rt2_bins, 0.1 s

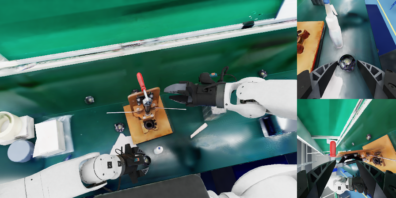R 334 -127 261, 38 84 -40, -15 -37 -92, 55. L 155 0 10, 3 -59 -81, -100 -6 0, 63. Camera 102 -6 888, 35 -7 -93, -20 -98 0

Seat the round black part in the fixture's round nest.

0 128 128 128 128 128 128 96 128 128 128 128 128 128 80
